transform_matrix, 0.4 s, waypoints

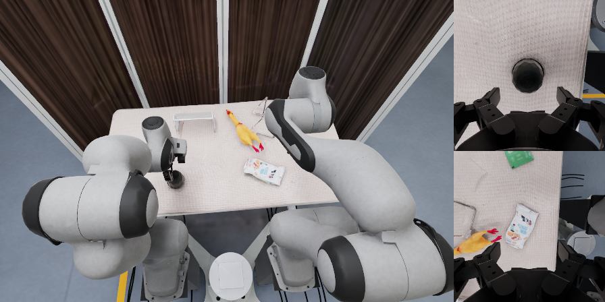R 327 -242 313, -1 0 -100, -100 -2 1, 85. L 336 223 131, 0 0 -100, -100 1 0, 85. Camera -192 21 1113, 52 -4 -85, -7 -100 0
right matrix: 0.019 -1.000 -0.011 0.327 -1.000 -0.019 -0.001 -0.242 0.001 0.011 -1.000 0.313; gripper: 0.085
left matrix: -0.007 -1.000 0.003 0.336 -1.000 0.007 0.002 0.223 -0.002 -0.003 -1.000 0.131; gripper: 0.085

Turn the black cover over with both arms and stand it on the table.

left matrix: -0.007 -1.000 0.006 0.338 -1.000 0.007 -0.001 0.222 0.001 -0.006 -1.000 0.061
